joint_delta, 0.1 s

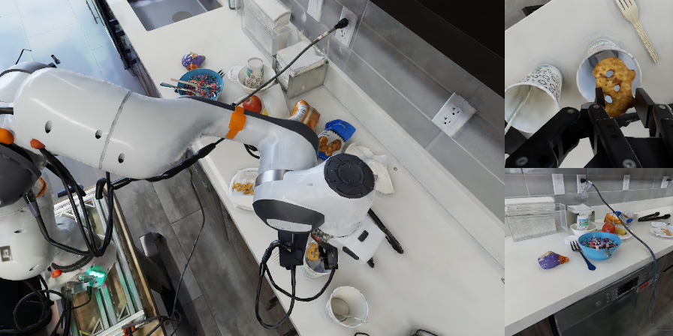R joints -9 16 -27 -102 8 123 -10, 549 -356 187, 7 -6 -100, 49 87 -1, 36. Camera 313 -444 880, 25 44 -86, 87 -49 0

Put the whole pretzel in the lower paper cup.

R487498505485523537461501
